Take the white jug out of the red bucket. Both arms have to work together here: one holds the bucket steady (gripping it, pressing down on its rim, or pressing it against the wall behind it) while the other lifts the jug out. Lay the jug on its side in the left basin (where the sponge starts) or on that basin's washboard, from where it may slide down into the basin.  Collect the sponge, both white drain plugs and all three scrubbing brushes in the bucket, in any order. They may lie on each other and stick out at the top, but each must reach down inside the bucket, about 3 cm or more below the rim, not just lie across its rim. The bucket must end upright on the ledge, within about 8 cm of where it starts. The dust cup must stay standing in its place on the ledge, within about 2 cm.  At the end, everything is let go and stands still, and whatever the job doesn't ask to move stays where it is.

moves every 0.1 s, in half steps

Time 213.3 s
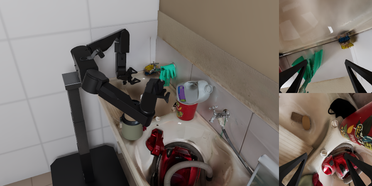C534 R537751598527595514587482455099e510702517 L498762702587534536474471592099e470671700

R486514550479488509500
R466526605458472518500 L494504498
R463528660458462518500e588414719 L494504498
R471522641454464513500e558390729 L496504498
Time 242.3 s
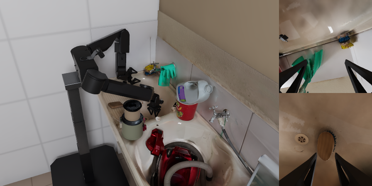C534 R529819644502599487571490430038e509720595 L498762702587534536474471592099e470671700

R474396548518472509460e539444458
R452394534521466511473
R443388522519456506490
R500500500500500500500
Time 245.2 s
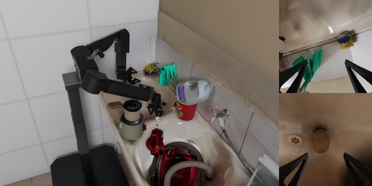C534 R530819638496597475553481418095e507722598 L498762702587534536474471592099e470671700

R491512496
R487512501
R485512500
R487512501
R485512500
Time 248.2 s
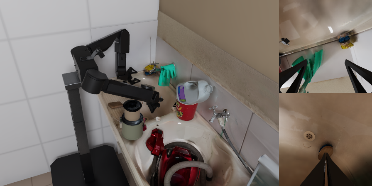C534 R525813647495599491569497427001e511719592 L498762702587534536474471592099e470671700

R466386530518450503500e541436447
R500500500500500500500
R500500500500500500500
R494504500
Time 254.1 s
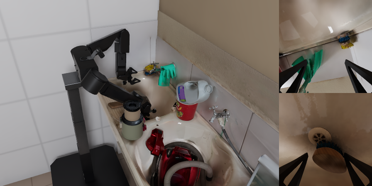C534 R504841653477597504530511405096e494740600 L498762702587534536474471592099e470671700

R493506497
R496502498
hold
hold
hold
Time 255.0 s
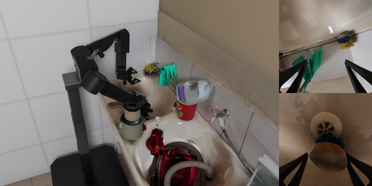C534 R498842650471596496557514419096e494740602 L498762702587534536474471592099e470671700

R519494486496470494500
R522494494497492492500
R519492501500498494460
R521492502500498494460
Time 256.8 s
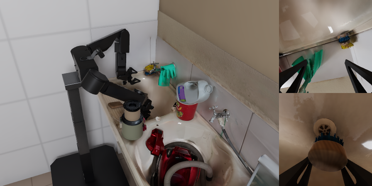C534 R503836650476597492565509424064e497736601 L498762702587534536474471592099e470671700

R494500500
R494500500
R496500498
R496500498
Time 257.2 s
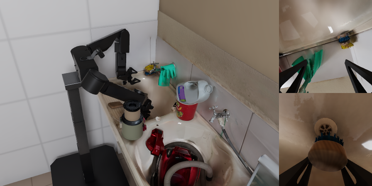C534 R503836651476597492565510425064e497736601 L498762702587534536474471592099e470671700

R497502497
hold
hold
hold
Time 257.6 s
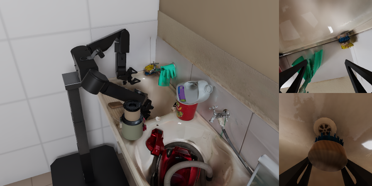C534 R503836650476597492565510424064e498735601 L498762702587534536474471592099e470671700

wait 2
R519478508501496498490
R539454516500492494490
R561430525501488487490
R565418526503484488490
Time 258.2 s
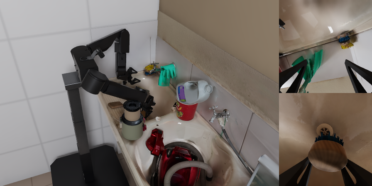C534 R509827654478597491569509428064e502729601 L498762702587534536474471592099e470671700

R550408520508472490490
R542398515511462494490
R523386503515452495490
R506384496520450493490e556426432
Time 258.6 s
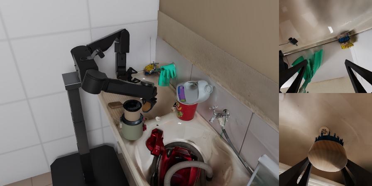C534 R516809656484598494583510446064e510716596 L498762702587534536474471592099e470671700

R469390476521446496490e553432412
R441394465522446498490
R426394464520442498490
R424398465519444497490
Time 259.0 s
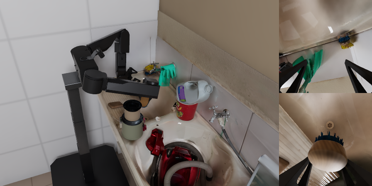C534 R507786648488599503598512486064e520702579 L498762702587534536474471592099e470671700

R406426471507450503490
R391450471495454507490
R378472476485458509490
R369478483483458510490
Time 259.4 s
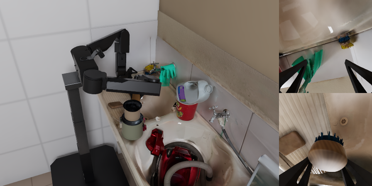C534 R488777641483598493598518513064e521696578 L498762702587534536474471592099e470671700

R364480490482458512490
R368482485480458511490
R374484486481460510490e469476598
R373484483480460511490e459474606
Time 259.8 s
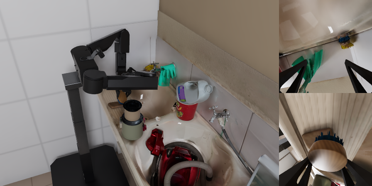C534 R461774637478594473589531535064e516695593 L498762702587534536474471592099e470671700

R415500487488470504490
R444520490495484502490
R468538489
R468548489
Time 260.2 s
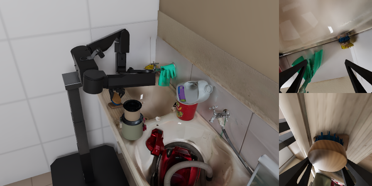C534 R451777635480592467584533542064e512696602 L498762702587534536474471592099e470671700

R474532494
R485512500
R494504504
R494504504
R494504504
R496504505
R494504504
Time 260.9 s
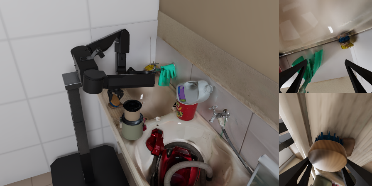C534 R449779634480592466584534543064e511698603 L498762702587534536474471592099e470671700

R495504502
R497502501
hold
hold
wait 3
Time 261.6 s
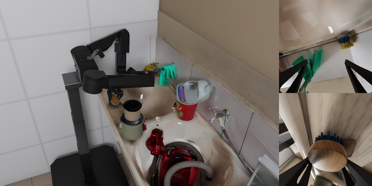C534 R449779634479592466583534543064e511699604 L498762702587534536474471592099e470671700

R500500500500500500533
R500500500500500500533
R500500500500500500528
R500500500500500500508
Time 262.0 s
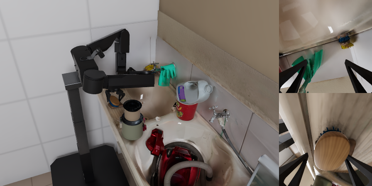C534 R449779634479592466583534543095e511698604 L498762702587534536474471592099e470671700

hold
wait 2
R521458506
R540414512
R584416510510502491494
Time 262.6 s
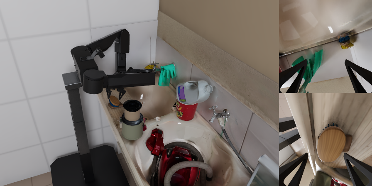C534 R452771636479592466583535544094e512693601 L498762702587534536474471592099e470671700

R616444495516504483494e530394437
R627470474512506481490e528408427
R631474469511502479493
R629480470512504481489
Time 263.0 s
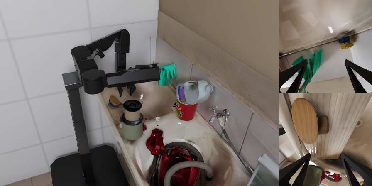C534 R475765632490596476586521547080e518678588 L498762702587534536474471592099e470671700

R631480471511506483493
R635476477514506482490
R639476477515508480493
R636480473510500480491
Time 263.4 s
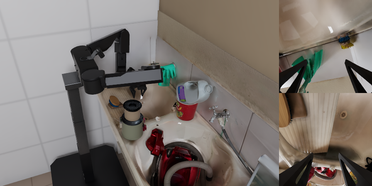C534 R499763627501599485587507549066e520673573 L498762702587534536474471592099e470671700

R632482472506492479495
R629490475500476478500e504496458
R627494469494460478500e505508467
R621502474492456482500
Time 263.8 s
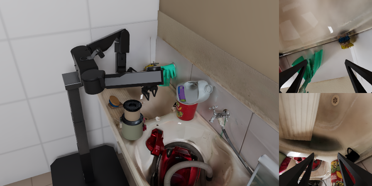C534 R524762621520597486569496572062e521672566 L498762702587534536474471592099e470671700

R613510472490452483500
R611510472489452480500
R606512472488450482500e507540473
R601512470489450485500e508542464
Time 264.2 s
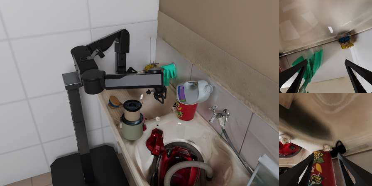C534 R547764617541590490530497595062e522675565 L498762702587534536474471592099e470671700

R597516468492452488500
R553504476494474493500
R505498483
R501490498
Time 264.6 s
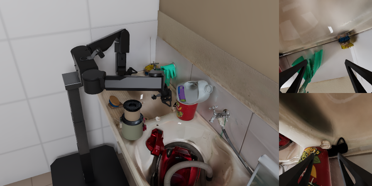C534 R557767613545589493515500599062e522678562 L498762702587534536474471592099e470671700

R502490501
R502490501
R503490499
R503490499
R504490500
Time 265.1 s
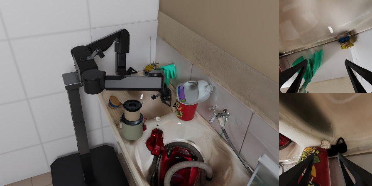C534 R556767613546589494514500599062e522678562 L498762702587534536474471592099e470671700

R505492498
R503496497
hold
hold
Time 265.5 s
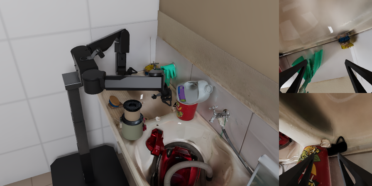C534 R557766613546589494514499599062e522677561 L498762702587534536474471592099e470671700

hold
R512524496
R523548492
R524568484
R521580480496504505500
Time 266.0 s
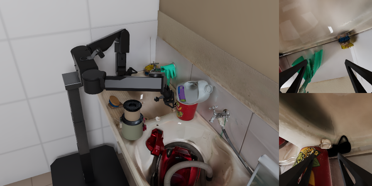C534 R562772611547588495514498599062e522680562 L498762702587534536474471592099e470671700

R512564486496504505500
R508542497e501542509
R500524506e500532504
R487524505
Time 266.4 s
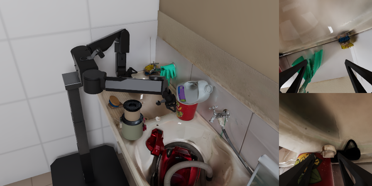C534 R565777610548587493514500599062e523685563 L498762702587534536474471592099e470671700

R491516501498502504460
R492514503498500504460
R492514503501500503460
R492514503501500503464
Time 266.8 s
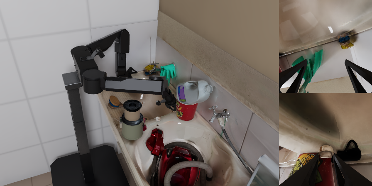C534 R565777609548588493515500599037e523685563 L498762702587534536474471592099e470671700

R490516503498500504464
R493514501499500502464
R481480503
R470448505
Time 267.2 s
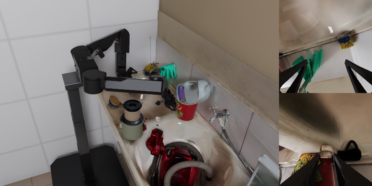C534 R562777610546588491516502599037e523684562 L498762702587534536474471592099e470671700

R463434491502482501490
R473424470504470495490
R465444421502452496490
R446476398500436500490
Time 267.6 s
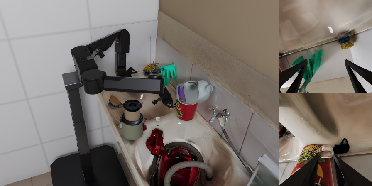C534 R556767603548588507488499599037e521675548 L498762702587534536474471592099e470671700

R434500396497446503490e470470371
R442508414497458501490e472494389
R458528461501478503490
R473546476498494504490
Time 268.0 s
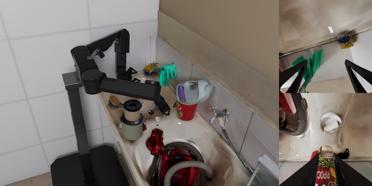C534 R548771588544588517465500594037e517674530 L498762702587534536474471592099e470671700

R486550498e504552491
R493550495e503560488
R499528497
R504510491
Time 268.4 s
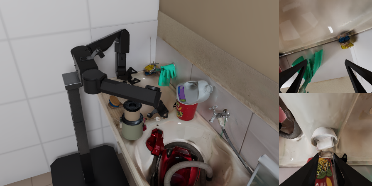C534 R546777590544588519462499592037e518681530 L498762702587534536474471592099e470671700

R501510487
R501510487
R501510487
R501510487
R501508487
R501508487
R501510487497502501517
R501510487497502501517
R501508487497502501515
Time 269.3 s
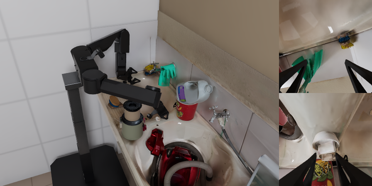C534 R546779589543588518462500593051e518682530 L498762702587534536474471592099e470671700

R503498493
R505492498
R504494500
R504494502
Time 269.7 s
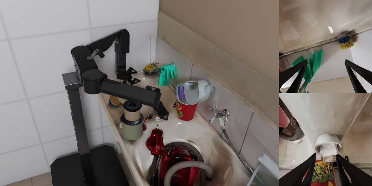C534 R546779588543589517463500593052e517681528 L498762702587534536474471592099e470671700

R487446495504504502500
R474396489508508501500
R484368498517526500508
R494376510523542503508e471486443
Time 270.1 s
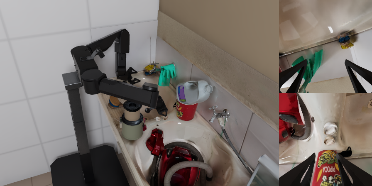C534 R543762583543589512481495598058e513675520 L498762702587534536474471592099e470671700

R508390516523550501511e481512458
R511398515527560502508
R519406508524564503512
R533404505525566502509e495484496
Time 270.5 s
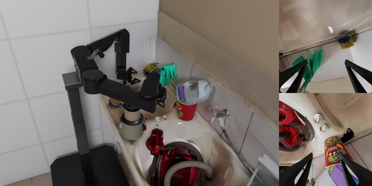C534 R542742585543590508526479594072e510677514 L498762702587534536474471592099e470671700

R540402501523568501512e493430508
R545392484513570499508
R539396488517568500512
R533404488516566502509
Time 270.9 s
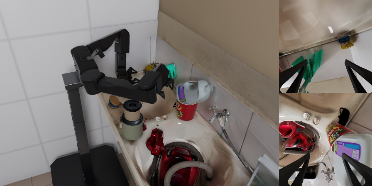C534 R547723583541591500569469565087e507663514 L498762702587534536474471592099e470671700

R532404491516564502513
R535402495515560500509
R561414499513540501506e486428533
R587426499511522500500e495432550
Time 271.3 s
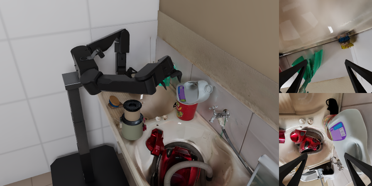C534 R555707582536593496588467533099e504652518 L498762702587534536474471592099e470671700

R619432490507514499500
R631442491510504497500
R643444489512506498500
R639452494512506503500
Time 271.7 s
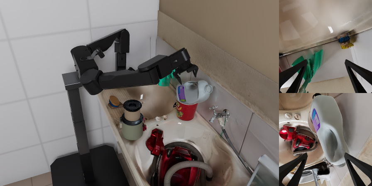C534 R579695579536593501588466534099e508648530 L498762702587534536474471592099e470671700

R591470498509510499500
R539486505510510502500
R507498505
R503504503
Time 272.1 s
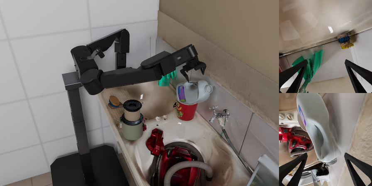C534 R587692579536593503589465529099e511649540 L498762702587534536474471592099e470671700

R500506506
R500506506
R500508506
R500506506
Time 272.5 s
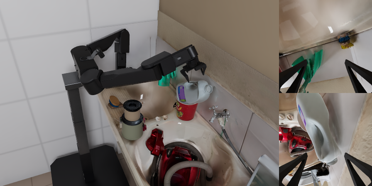C534 R587693579535593503589465529099e512649540 L498762702587534536474471592099e470671700

hold
hold
hold
R507520499497498503500
R514542497493496506500
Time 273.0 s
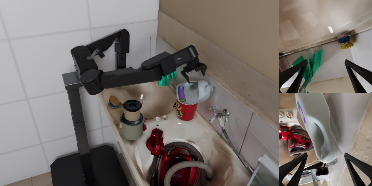C534 R588695578535594501589467530099e512650541 L498762702587534536474471592099e470671700

R516556502494496509500
R515554506494496509500
R514546508497498507500
R512550507498496510500e511512543
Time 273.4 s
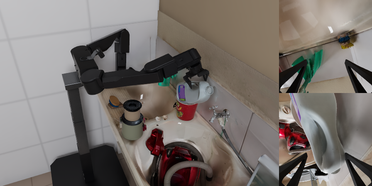C534 R592704577532595498590471533100e516656547 L498762702587534536474471592099e470671700

R495544507496496516494e500486552
R475530503488498519493
R474522485482498517489
R483498484487500510494
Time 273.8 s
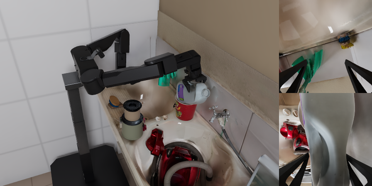C534 R588712577517598496592486536089e516653558 L498762702587534536474471592099e470671700

R485480483488502508490
R484482487487500510493
R495482487486500503500
R500482494493500497500
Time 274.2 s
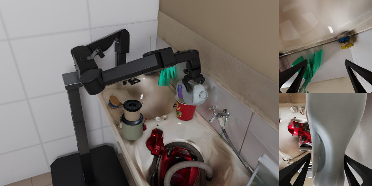C534 R585712576511599490593494536080e514650568 L498762702587534536474471592099e470671700

R502484501501500498460
R502484501501500498460
R501484498499500497460
R501484498501500498460
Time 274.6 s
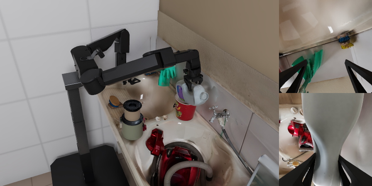C534 R585711577511599491593493536052e514649568 L498762702587534536474471592099e470671700

R502486501501500498460
R503490499499500497460
hold
hold
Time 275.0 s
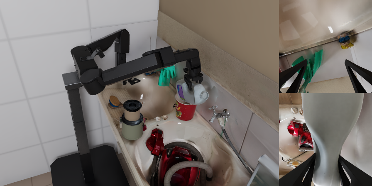C534 R585710576512599491593492536052e513648567 L498762702587534536474471592099e470671700

hold
hold
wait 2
R486500497
R474502496
